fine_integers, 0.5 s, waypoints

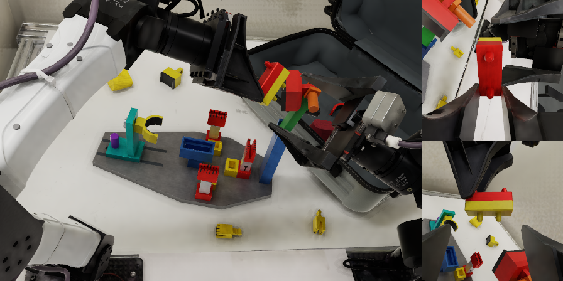R 131 -10 341, 47 84 28, 63 -54 55, 85. L 147 51 348, -2 -95 -30, -74 -19 65, 24. Camera -252 190 710, 63 -15 -76, -8 -99 13
13110,-1028,34051,-11375,-12558,-22124,8547,14717,5061,34776,17474,-7881,5441,2397

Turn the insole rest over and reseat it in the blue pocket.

14945,1706,34537,-11381,-12833,-22050,8563,14658,5089,34698,17511,-7856,5379,0
